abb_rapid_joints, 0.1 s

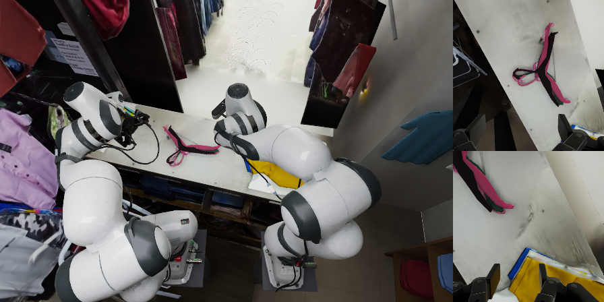R joints 13 -11 15 -137 -4 135 -20, 462 -17 248, 20 -1 -98, 74 -65 16, 52. L joints 13 -37 14 -143 -9 114 -25, 373 369 350, 23 -20 -95, 76 -58 31, 90. Camera -171 -3 1184, 50 3 -87, 3 -100 -1
T_ROB_R: MoveAbsJ [12.6,-11.4,15.1,-136.8,-3.7,135.0,-19.8], vmax, fine, tool0;
T_ROB_R: g_MoveTo 51.8;
T_ROB_L: MoveAbsJ [12.9,-36.9,13.7,-143.3,-8.9,113.5,-25.3], vmax, fine, tool0;
T_ROB_L: g_MoveTo 89.6;

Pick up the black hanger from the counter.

T_ROB_R: MoveAbsJ [13.8,-3.9,16.7,-130.8,-5.7,134.5,-22.1], vmax, fine, tool0;
T_ROB_R: g_MoveTo 52.7;
T_ROB_L: MoveAbsJ [13.5,-32.2,14.7,-138.9,-10.8,109.8,-29.5], vmax, fine, tool0;
